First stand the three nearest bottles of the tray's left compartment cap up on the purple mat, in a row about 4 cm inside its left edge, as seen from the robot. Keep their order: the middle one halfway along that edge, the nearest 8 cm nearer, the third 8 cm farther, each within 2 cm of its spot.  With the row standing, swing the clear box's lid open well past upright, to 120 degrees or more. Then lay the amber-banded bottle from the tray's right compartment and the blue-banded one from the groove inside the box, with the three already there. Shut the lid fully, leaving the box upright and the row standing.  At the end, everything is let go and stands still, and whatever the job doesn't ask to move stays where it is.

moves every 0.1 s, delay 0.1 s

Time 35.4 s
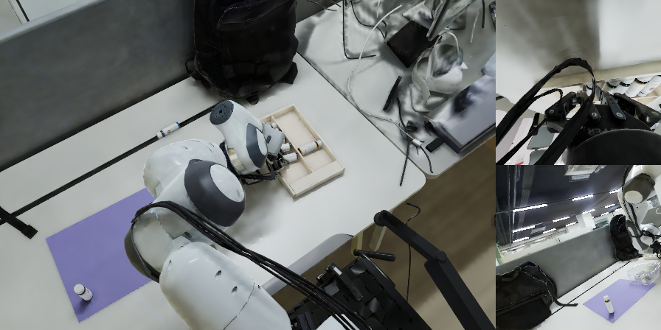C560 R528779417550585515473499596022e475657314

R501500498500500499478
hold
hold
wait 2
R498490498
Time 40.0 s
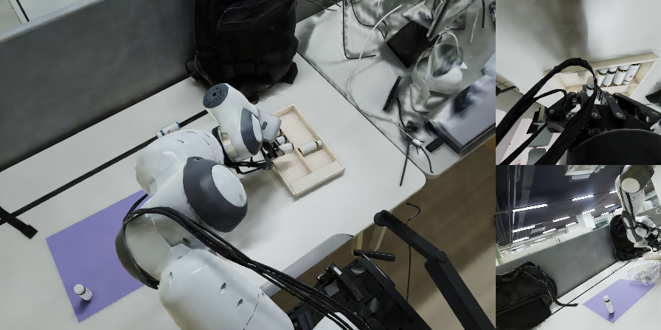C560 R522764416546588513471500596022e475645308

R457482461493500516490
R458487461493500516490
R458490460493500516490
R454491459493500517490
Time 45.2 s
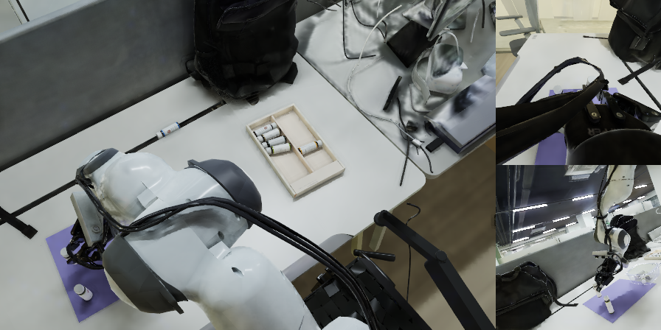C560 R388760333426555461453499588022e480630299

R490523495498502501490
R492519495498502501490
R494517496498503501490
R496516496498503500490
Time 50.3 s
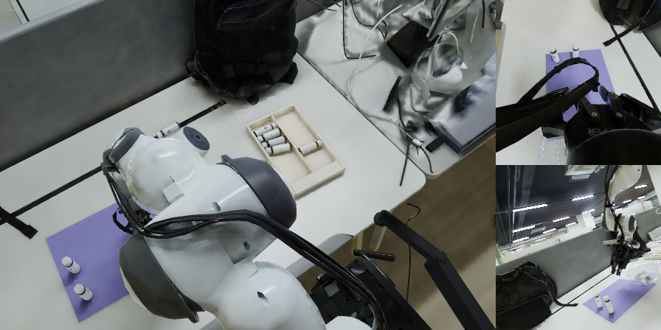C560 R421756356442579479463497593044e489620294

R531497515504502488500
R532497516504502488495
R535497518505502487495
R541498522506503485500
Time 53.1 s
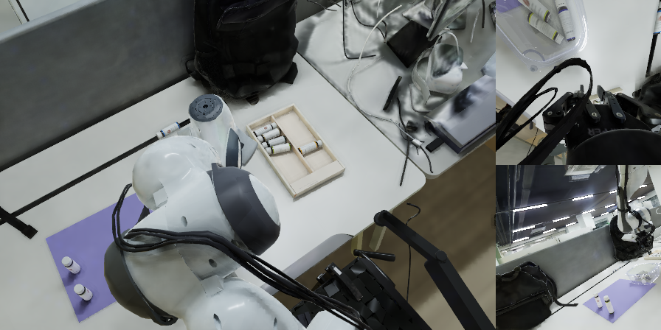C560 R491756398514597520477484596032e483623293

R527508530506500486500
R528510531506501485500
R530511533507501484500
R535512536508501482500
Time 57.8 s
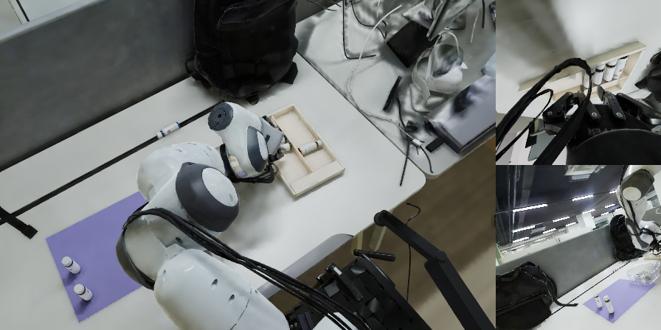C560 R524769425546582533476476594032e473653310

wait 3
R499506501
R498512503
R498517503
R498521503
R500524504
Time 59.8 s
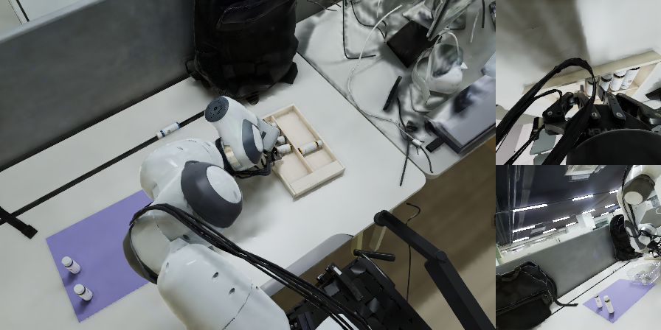C560 R524775423548585522477488597032e474657313

R502510504492498497500
R502509503495498498500
R501509501496498499500
R501508501496499499468
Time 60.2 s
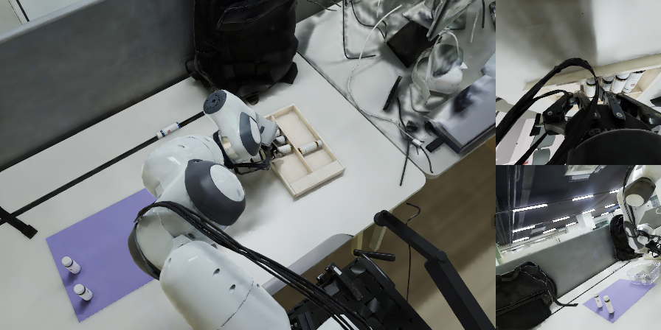C560 R524776424551585515477497597032e475659315

R500508501496499499468
R500506501497499499471
R500505501498499499478
R500505500499499500478
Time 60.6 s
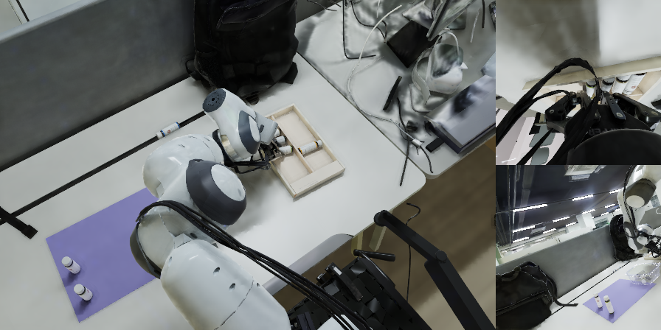C560 R524777424551585513476500597021e475660316

R500505499500500500479
R500505498
R500505498
R500505498
R500505498
R499495498
R498485497
R497475497
R496466496
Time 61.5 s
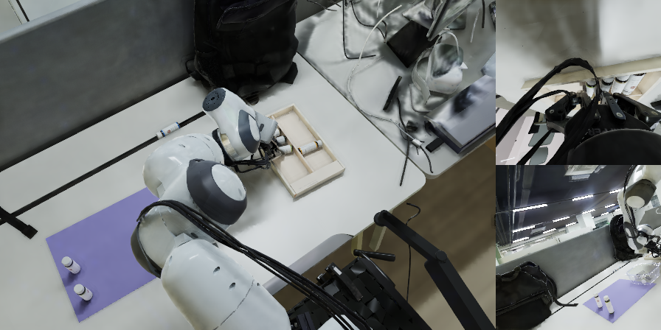C560 R524777424551585513475500597021e475660316

R496467496
R496472495
R497479493
R499485492
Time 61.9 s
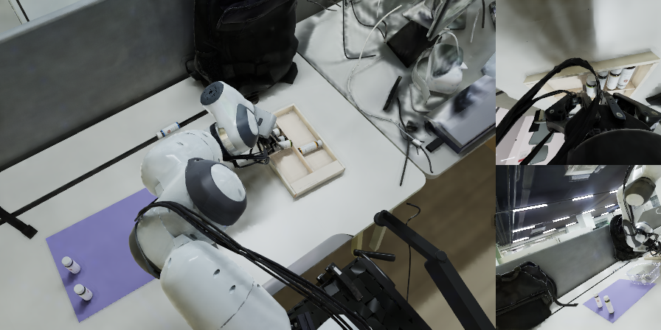C560 R523772426552585513475500597021e475658315

R500487491
R500487491
R499488492
R498491493
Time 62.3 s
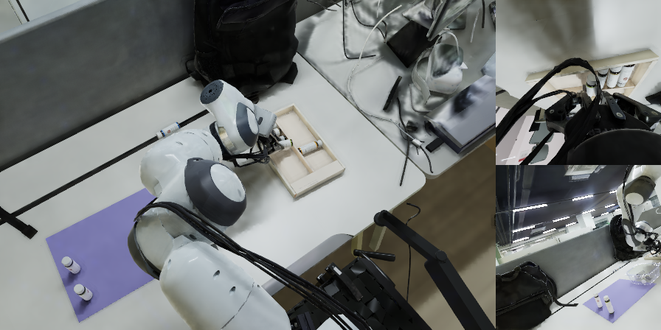C560 R524770425552584513475500597021e475657314

R498494495
R500498497
hold
R502501502
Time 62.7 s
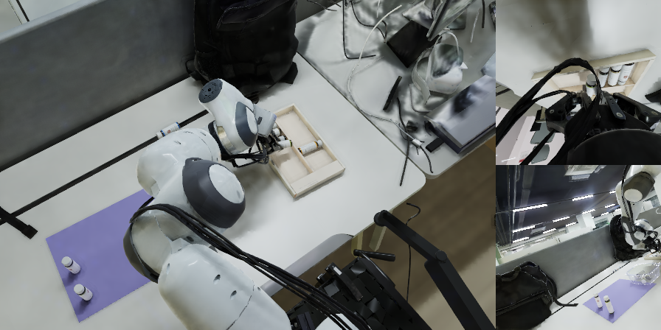C560 R523768423551585513476500597021e475654313

R501502503
R500501504
R500501504
R500501504
R500501504
R500501504
R500501504
R500501503
R501502503
R501502503
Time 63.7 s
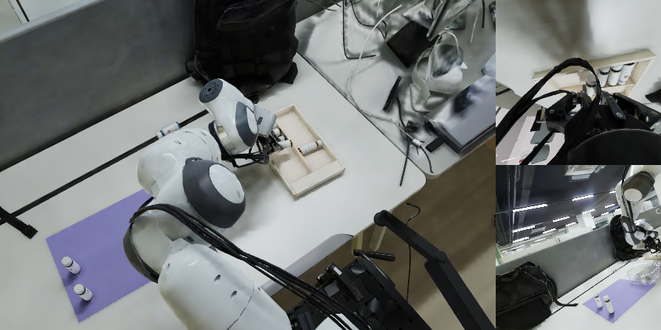C560 R523768423551585513476500597021e475654313

R501502502
R501502502
R501502501
hold
hold
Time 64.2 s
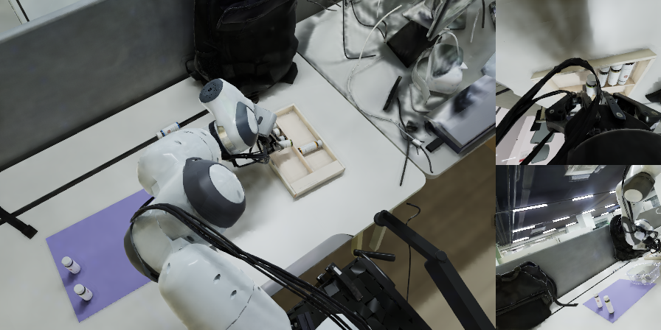C560 R523768423551585513476500597021e475655313

hold
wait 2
R483486492498499507490
R467472484495499513490
R455468477494498517490
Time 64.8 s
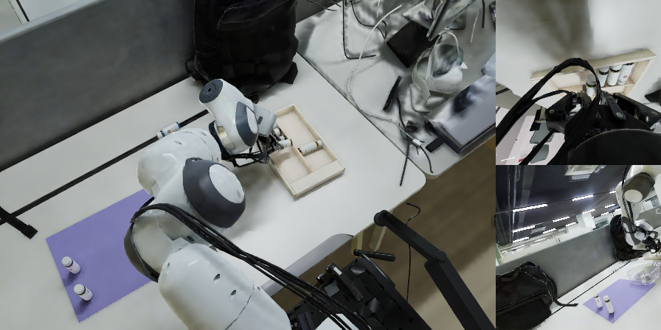C560 R522768424551585513475500597021e475654313

R447469468492499519490
R445474462491499520490
R457483463492500516490
R458488462492500516490
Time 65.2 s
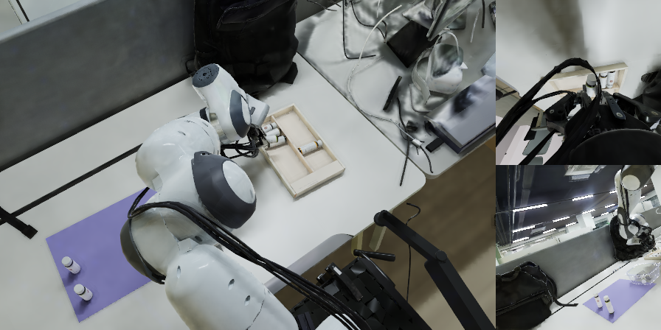C560 R510759421539591511472500596021e478644309

R457491461492500516490
R452491460492500517490
R460492465493500515490
R459491464493500515490
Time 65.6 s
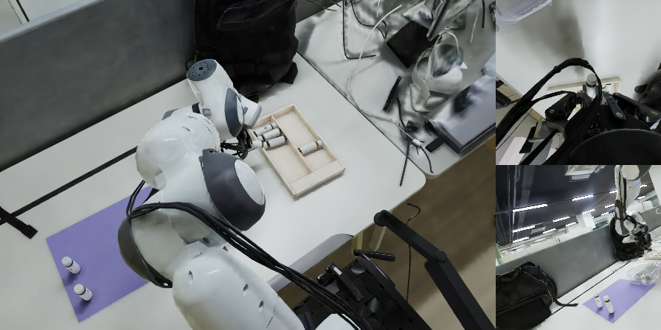C560 R499757415529596507471502596021e480637306

R457490463493500516490
R452490461492499517490
R461491465493500514490
R460491465493500515490
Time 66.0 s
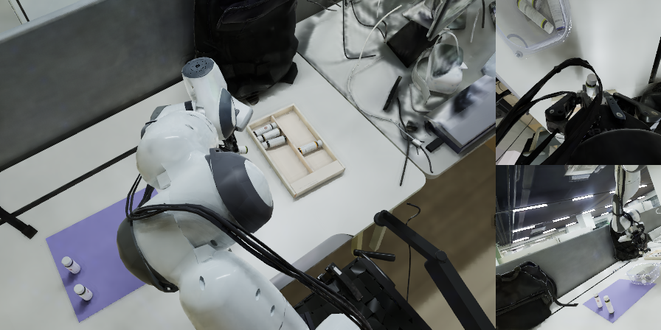C560 R488755410518598503469502595021e482633304

R459492464493500515490
R454492462492499517490
R462492466493499514490
R461492466493500515490
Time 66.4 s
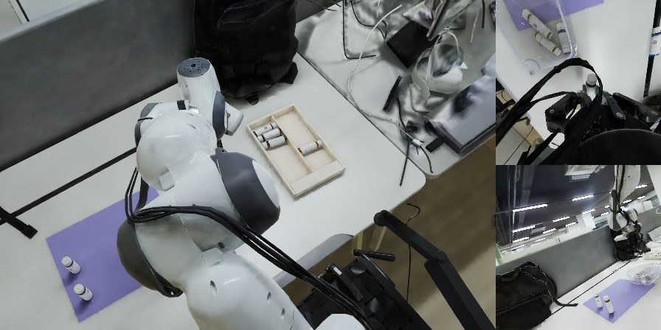C560 R477754404507600500468503595021e484629302

R460492465492500516490
R455492462491500517490
R464492467493500514490
R463492467493499514490
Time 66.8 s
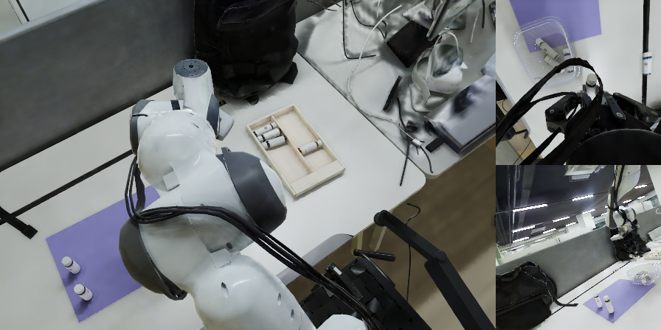C560 R466753398496600495466503594021e486627300

R460492465493499515490
R456492462492499516490
R465493467493500514490
R464493467492500514490
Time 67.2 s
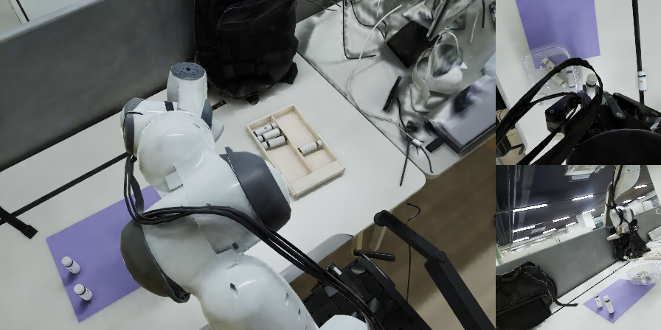C560 R455752393485598491464503593021e487625299

R462493466492500515490
R457493464492499516490
R465493468493500513490
R465493467493500513490
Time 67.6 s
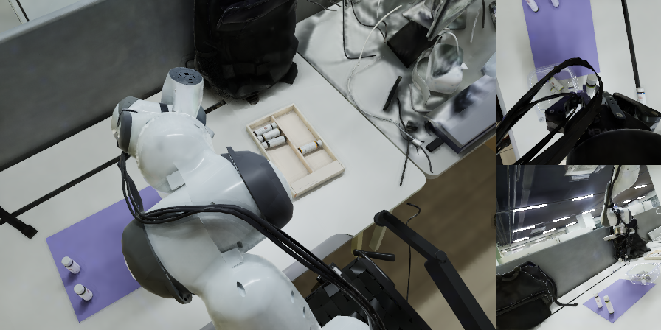C560 R444752387474596486462503593021e488624299

R462493466492500514490
R458494464492499516490
R467494469493499513490
R466494469493499513490
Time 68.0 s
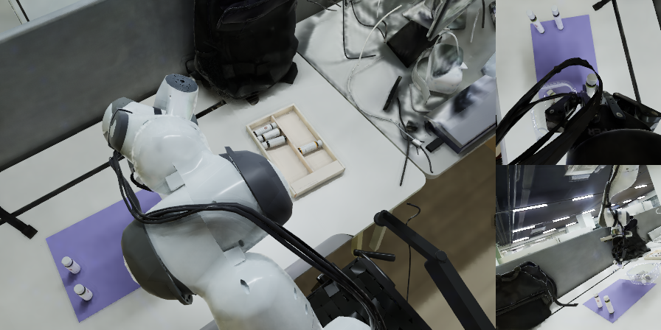C560 R433752381464591482461503592021e487625299

R464495469492500514490
R458496466492500515490
R467497472493500512490
R466499472493500512490
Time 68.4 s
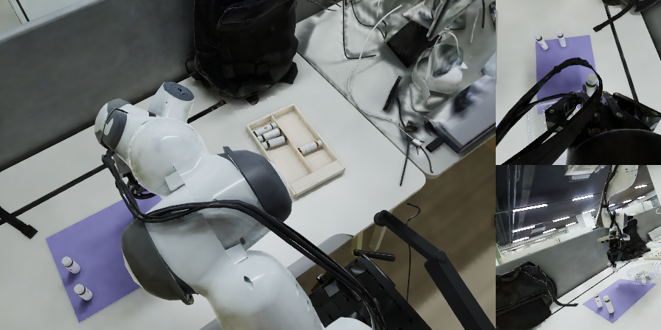C560 R423751376455587478459502591021e487625299

R464501471492500513490
R459503470492499515490
R467504475493499512490
R465506476493500512490
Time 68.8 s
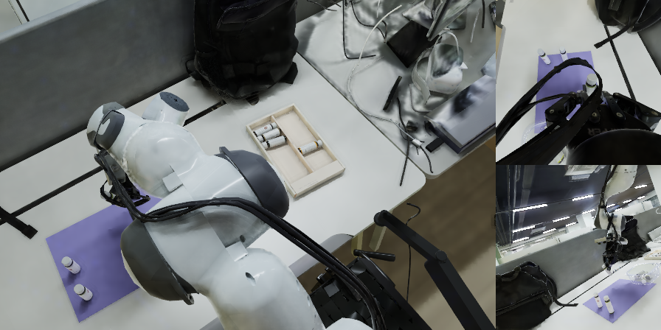C560 R412750368445579473457501590021e487626300

R461505477493500513490
R456506475492500515490
R464505480493500512490
R463508480493499512490
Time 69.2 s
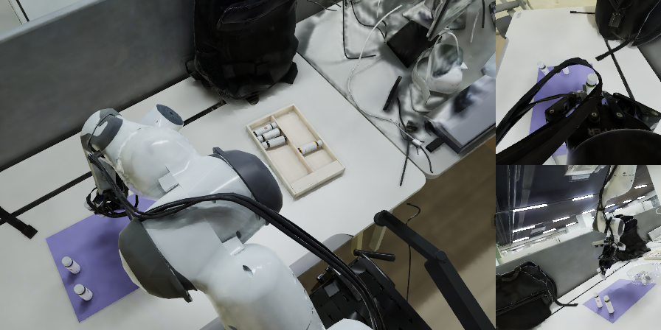C560 R401752362437572469456500590021e485628301

R461509480493499513490
R456510478492499515490
R465510482493500512490
R465515482493500510490
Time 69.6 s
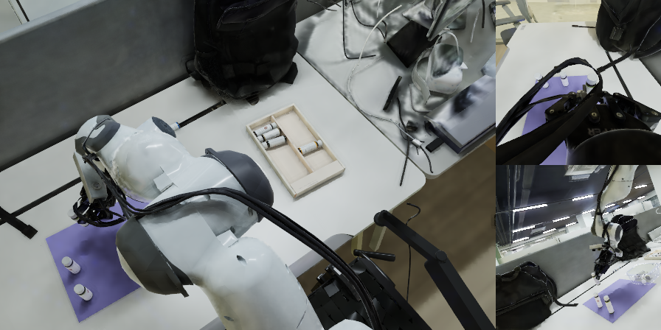C560 R391754356431563465454499589021e483632304

R464519482494501509490
R462520481494501509490
R469518484495501507490
R476522488496501505490
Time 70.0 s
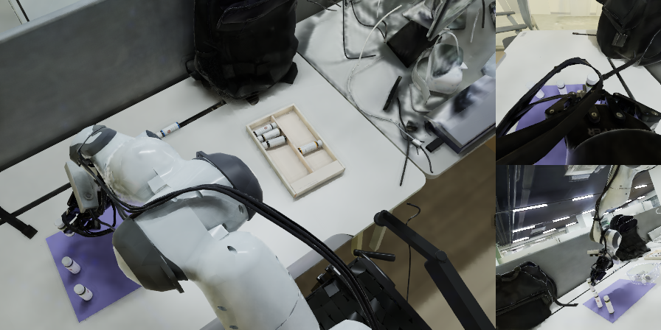C560 R382758351427557462453499589021e480638306

R483522493497501503490
R486522495497502502490
R487521495497502502490
R489518495498502502490
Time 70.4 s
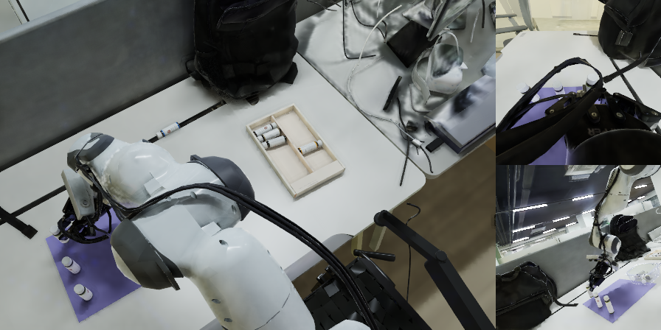C560 R378764350426555461453499588021e477643308

R491516495498502501490
R493514496498502501490
R494514496498503501490
R494514496498503501490
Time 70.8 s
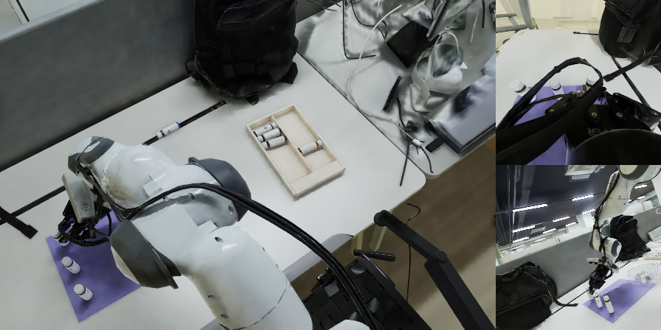C560 R377767349426554460452499588021e476646310

R494515495498503501490
R495512495
R495509496
R495507496
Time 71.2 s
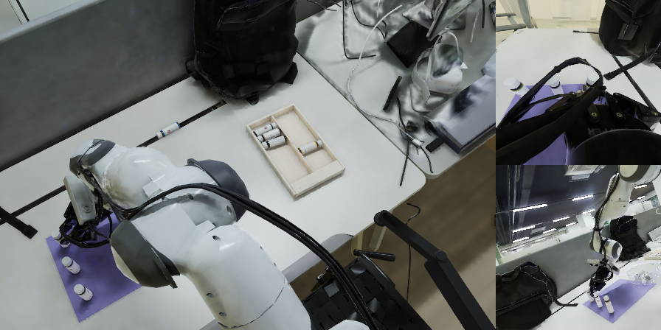C560 R377770349426554460453499588021e476648310

R495505496
R495504496
R496505496
R497505496
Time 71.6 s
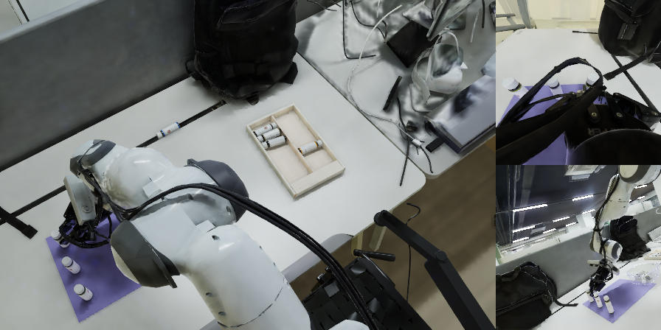C560 R376770349425553461453499588021e475649310

R498504496
R499502497
hold
hold
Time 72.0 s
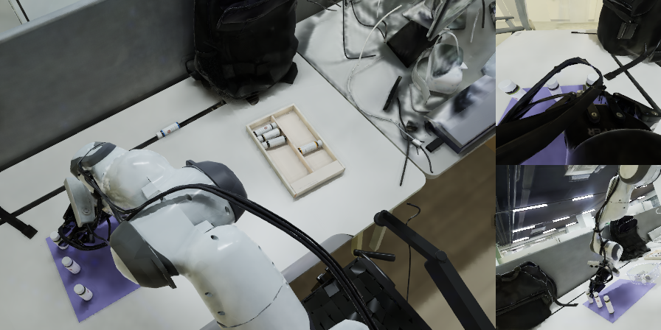C560 R375771349424552461455500589021e475650310

hold
hold
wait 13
R502500500500500499523
R502500500500500499523
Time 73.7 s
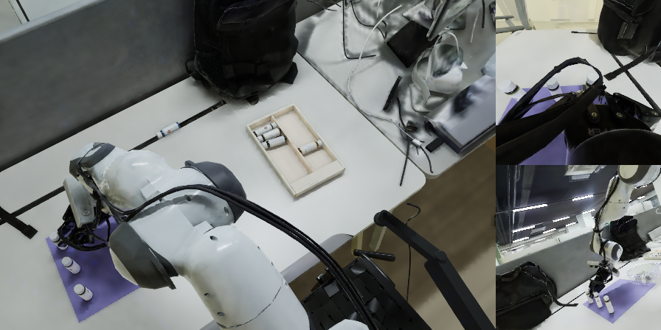C560 R375771348424553461455500589021e475650310

R502500500500500500523
R500498500500500500515
R498497501500500501507
R498496501
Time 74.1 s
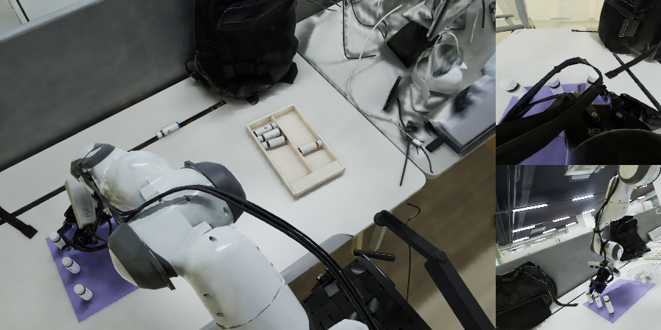C560 R376772348425553461455501589044e474649310

R498496501
R498496501
R498497501
R498498500
hold
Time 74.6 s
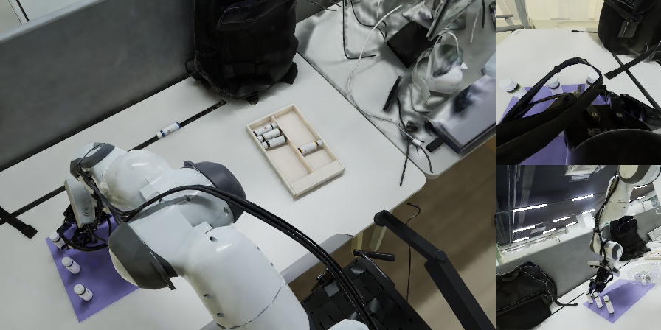C560 R376772348425553462455500589044e475649310

hold
R510483502503497499500
R522467504505495498500
R533461503511489495500
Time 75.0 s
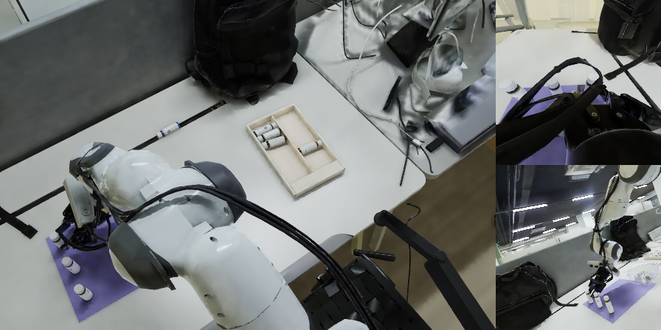C560 R376770349425553462454499589044e475648309

R542461500515485492500
R545467495517482490500
R545474491518481489500
R544481489518480489500
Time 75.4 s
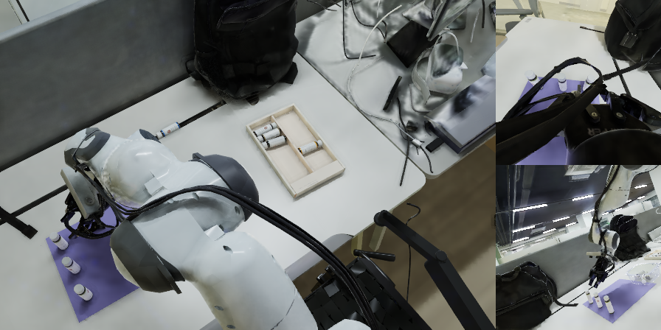C560 R385759352433563461442489581044e479638305

R542486489518480488500
R541489491518480488500
R540491493519480488500
R539492494518479488500
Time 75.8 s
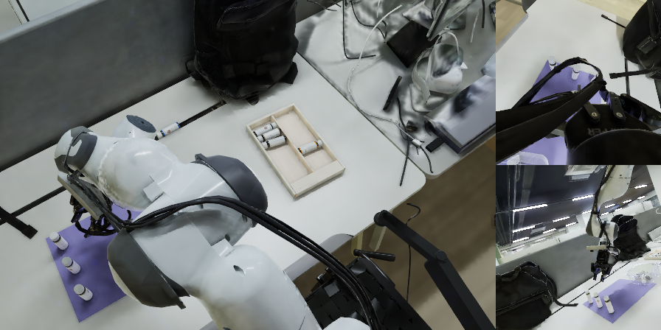C560 R395754350448576461426483565044e482629299

R538492494518479488500
R537492495517479489500
R536493495517478489500
R536493496517478489500
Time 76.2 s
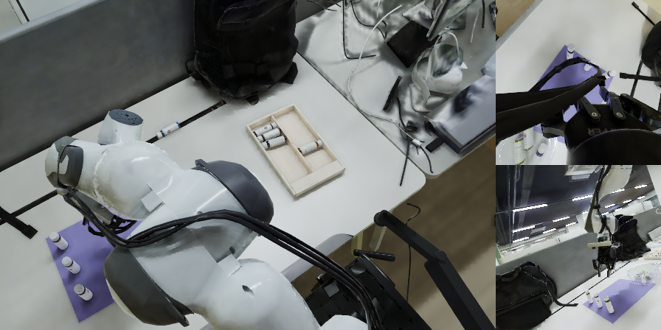C560 R405752349464587466413482545044e483623293

R536494496517478488500
R535494496516478488500
R534493497516477488500
R533493497515477488504
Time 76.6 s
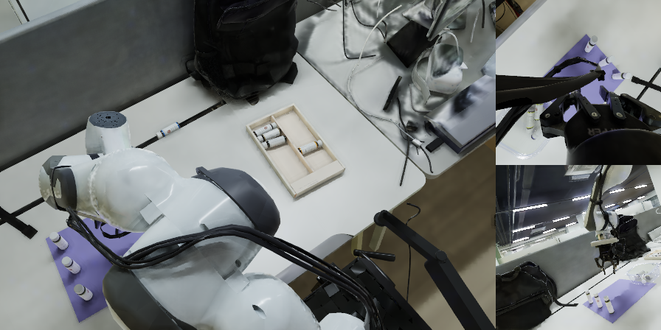C560 R414751348481595474403486522044e485619288

R532494498515477489500
R532494498514477489500
R532494499514476488500
R531494499513476488500
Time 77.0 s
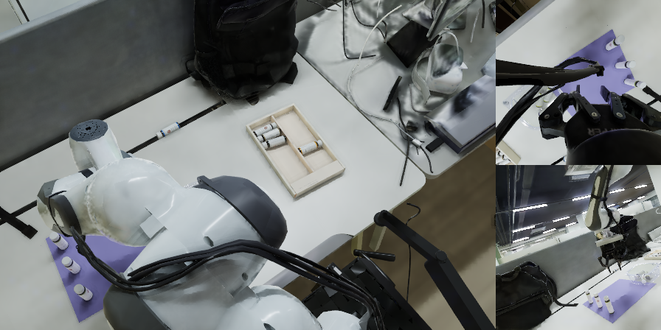C560 R422750347497599485400496498048e487615283

R530494499513476488500
R529494500512476489500
R529494500512476489500
R528494500512476488500
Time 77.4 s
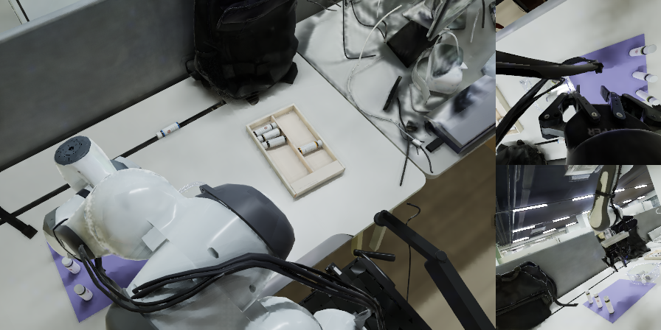C560 R431749347511599498404510475048e489613279

R528494500512475488500
R526494500511476488500
R526494500511476489500
R525494501511477489500
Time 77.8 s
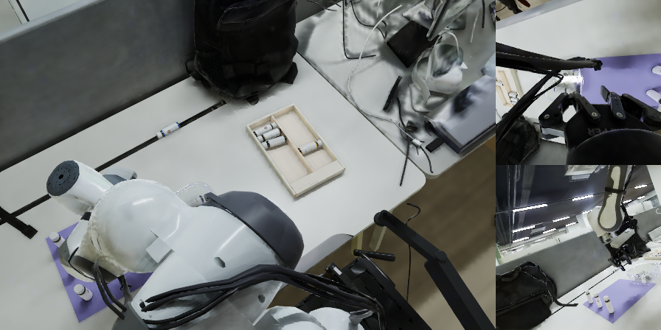C560 R439749346522597513416526453048e491611275

R525494501510477489500
R524494501510478489500
R523494501510478489500
R523494502510477489500
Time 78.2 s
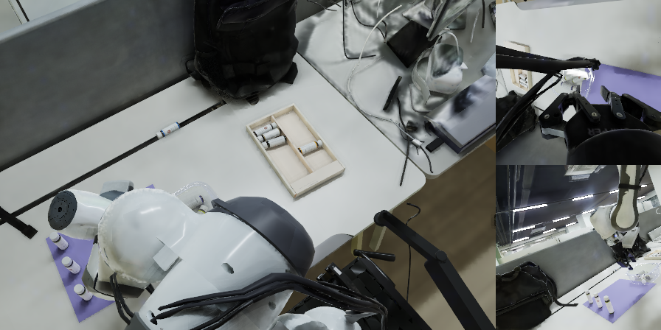C560 R447750346530591528434540437048e493609273

R522495501510477489500
R522495502509477489500
R521495502509477489500
R520496503509477489500
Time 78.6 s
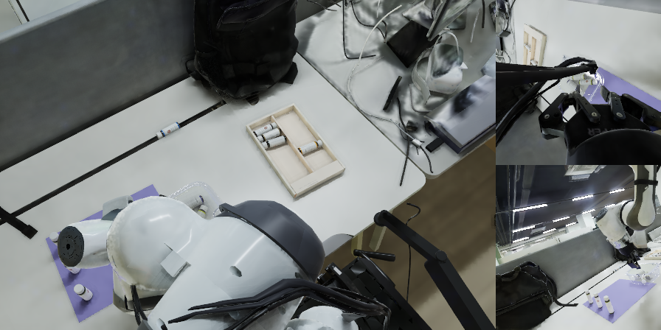C560 R454750346533584543457553427048e496607271

R520496503509477489500
R519496503508477489500
R519496504508477489500
R519496505509477489500
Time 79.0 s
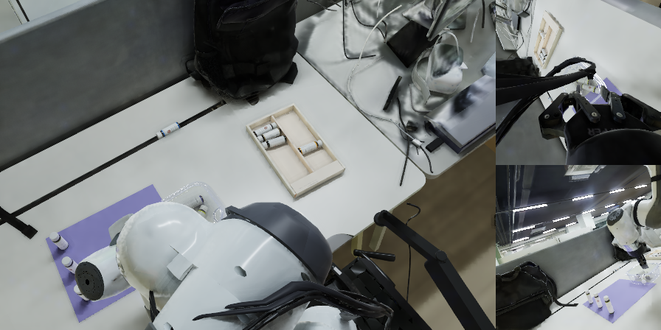C560 R461752345531577556484562423048e497607270

R519497506509477489500
R518497507510477488500
R518498508510477488500
R515499510511477488500
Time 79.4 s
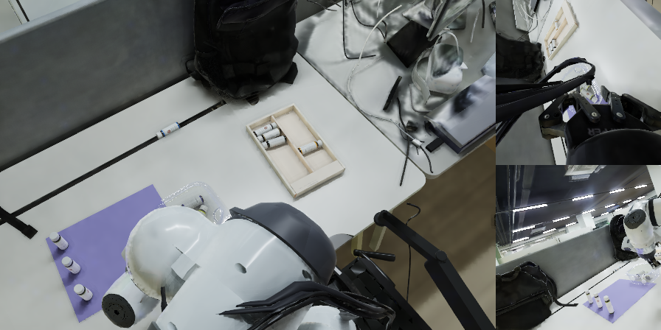C560 R467754345526571566507566425048e498606270

R514502511511477488500
R509506513510482491500
R504508514508488494500
R500509516507492497500
